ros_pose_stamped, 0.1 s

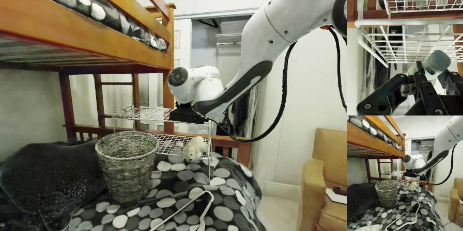R 739 15 397, 60 -63 -48, 74 67 6, 25. Camera 66 525 547, 84 -50 -20, -51 -86 1
pose: {position: {x: 0.7394, y: 0.0154, z: 0.3973}, orientation: {x: 0.364, y: 0.780, z: -0.185, w: 0.473}}
gripper: {position: 0.0252}

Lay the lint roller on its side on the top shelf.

pose: {position: {x: 0.7315, y: -0.0056, z: 0.3884}, orientation: {x: 0.349, y: 0.787, z: -0.196, w: 0.469}}
gripper: {position: 0.0001}
